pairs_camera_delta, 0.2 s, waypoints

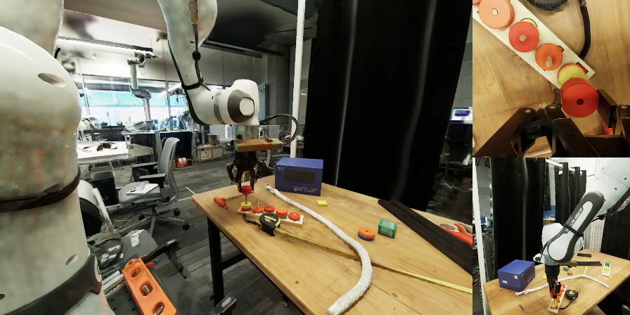R 34 106 647, 3 98 19, -96 8 -28, 36. Camera 327, -3 -98 -20

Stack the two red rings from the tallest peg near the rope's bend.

position x=-6 y=-8 z=-8 rotation rx=-0.8 ry=-0.7 rz=+0.6 grip=-36
